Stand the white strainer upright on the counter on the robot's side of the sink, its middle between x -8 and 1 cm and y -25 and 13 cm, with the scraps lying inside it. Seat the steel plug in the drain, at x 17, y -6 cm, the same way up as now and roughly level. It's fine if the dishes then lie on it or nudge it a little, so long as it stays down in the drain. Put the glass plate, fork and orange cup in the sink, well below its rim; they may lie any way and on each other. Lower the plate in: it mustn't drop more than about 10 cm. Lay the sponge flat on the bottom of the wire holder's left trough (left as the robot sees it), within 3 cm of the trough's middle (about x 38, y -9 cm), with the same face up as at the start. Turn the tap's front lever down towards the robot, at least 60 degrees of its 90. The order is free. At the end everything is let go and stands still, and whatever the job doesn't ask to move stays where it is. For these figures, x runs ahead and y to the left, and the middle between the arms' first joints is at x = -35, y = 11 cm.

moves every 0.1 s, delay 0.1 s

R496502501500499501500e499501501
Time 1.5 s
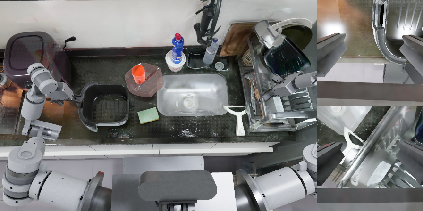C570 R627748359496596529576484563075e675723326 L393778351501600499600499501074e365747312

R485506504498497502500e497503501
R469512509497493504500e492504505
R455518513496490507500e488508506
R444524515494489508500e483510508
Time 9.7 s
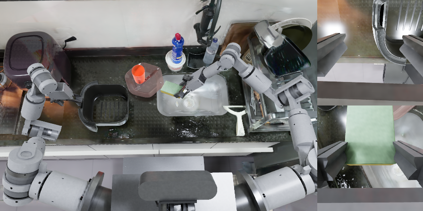C570 R529785374452588503545522586062e635731341 L393778351501600500600499501074e365747312

R534473520501517498500e518492500
R530476517501515498500e515493500
R525481514501512499500e512495499
R519486510501509500500e510496499
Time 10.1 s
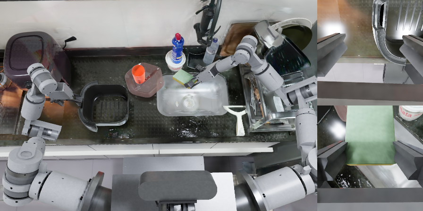C570 R543774383457589514566520572062e642728341 L393778351501600500600499501074e365747312

R511492506501505500500e506498499
R504497503e502499500
hold
hold
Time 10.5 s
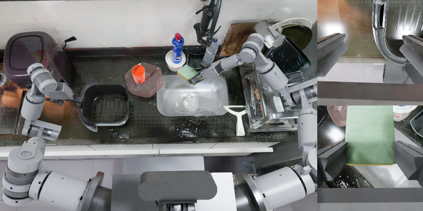C570 R547770385458589518570520568062e644727341 L393778351501600500600499501074e365747312

hold
R500500500500500500490
R499502503500502500490e498501500
R498508513500507500504e494503500
R498515526500512499500e488506500
R499522535500516498500e482508500
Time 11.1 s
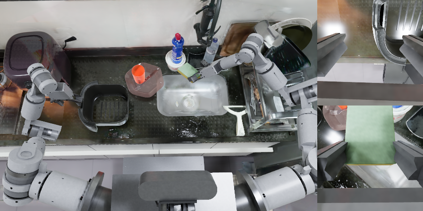C570 R547771388459589521574519565062e643727341 L393778351501600500600499501074e365747312

R500528541501520498490e478510499
R503534545502523497490e475512498
R507537545504523496504e472512497
R510537542505523495500e471512496
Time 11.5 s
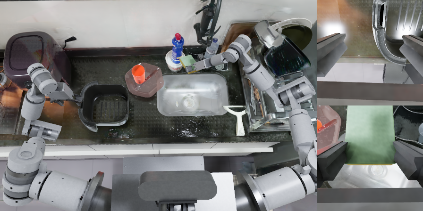C570 R548785409472589536593515535062e632732341 L393778351501600500600499501074e365747312

R513537537505522494500e470511495
R514534532506519494500e471511494
R514529527507516494500e474510493
R513524521507514494500e476509493
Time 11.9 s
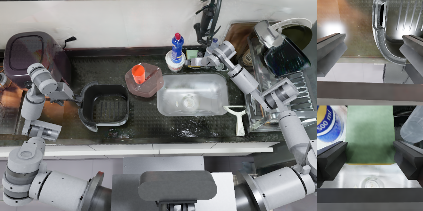C570 R554800425493587549600506504062e620737338 L393778351501600500600499501074e365747312

R511519516506511495500e480507494
R507513511505507496500e486505495
R504506506503503498500e493503497
R501502501e499502498
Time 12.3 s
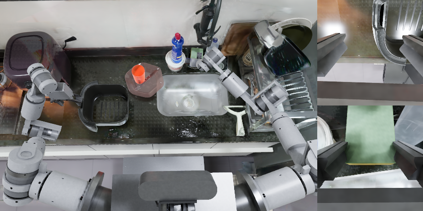C570 R558807431506582556599500489062e612739336 L393778351501600500600499501074e365747312

hold
hold
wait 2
R500508499498500500500e497498501
R499521497493500501500e492495503
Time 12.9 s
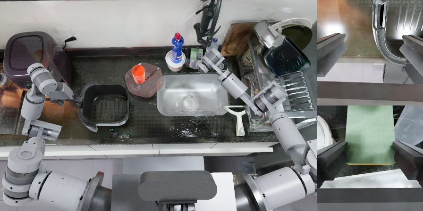C570 R558808431507582556599499489062e612740336 L393778351501600500600499501074e365747312

R499522496492500501500e491494504
R498509498496500501500e495497502
hold
hold
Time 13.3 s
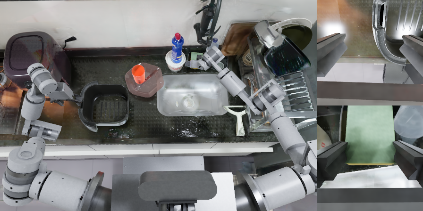C570 R559815430507587549599499488062e610738337 L393778351501600500600499501074e365747312

hold
hold
R500494500500500500514
R501488500500500500513
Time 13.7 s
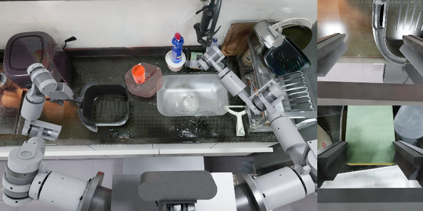C570 R559815430507587549599499489063e610738337 L393778351501600500600499501074e365747312

R500486500500500500510
R500486500
R500486500e496502497
R500493501e494505495
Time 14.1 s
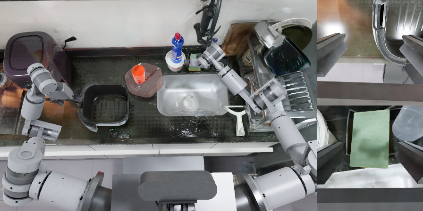C570 R558809430506587549599499489072e610737338 L393778351501600500600499501074e365747312

R500500500
hold
hold
hold
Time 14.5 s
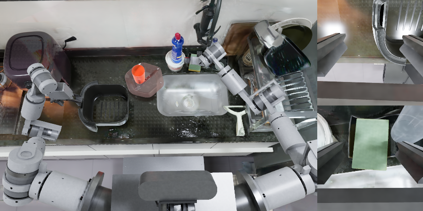C570 R558807430506587550599500489072e609738337 L393778351501600500600499501074e365747312

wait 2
R499496500501501502500e507500501
R497489498503501506500e523498505
R495488489503500509500e541495507
R499497473500499510500e552491507
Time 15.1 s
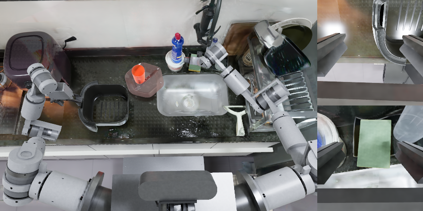C570 R556805428501586551599506488072e615737338 L393778351501600500600499501074e365747312

R504509456496498509500e555489504
R510517449492498506500e547490501
R510515462493499502500e529493500
R505506485e511497500
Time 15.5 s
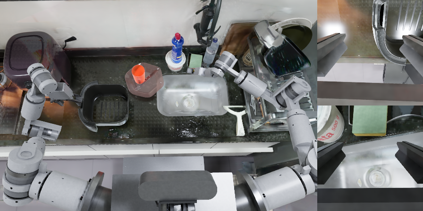C570 R559809411490589545598517488072e634734340 L393778351501600500600499501074e365747312

R502501498
hold
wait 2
R499493503501499502500e505501498
R498475510504496505500e514501495
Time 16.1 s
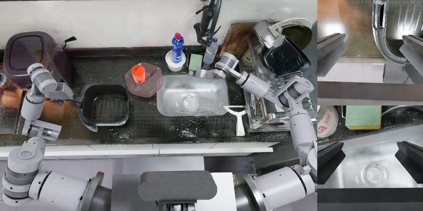C570 R559809409490589544598517488072e638733340 L393778351501600500600499501074e365747312

R502451520509494508500e525500492
R510430528513493510500e534499488
R522413534518492509500e538497486
R532403534521494506500e538495484
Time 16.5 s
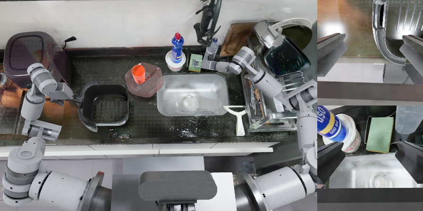C570 R561785418474579555595530503072e648733336 L393778351501600500600499501074e365747312

R537406528521496503500e534494486
R534422519518497501500e528494487
R524453510511498500500e518496491
R509483504504499500500e507499496
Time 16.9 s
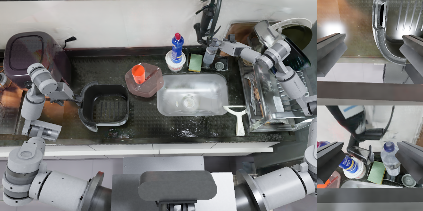C570 R574748430466559573593531519072e661730331 L393778351501600500600499501074e365747312

R501498500
hold
hold
hold
R500500500500500500460
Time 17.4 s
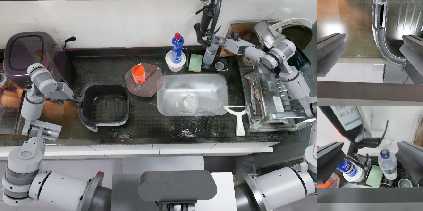C570 R576746430466558574593530519072e663730330 L393778351501600500600499501074e365747312

R500500500500500500460
R500500500500500500460
R500500500500500500460
R500500500500500500477
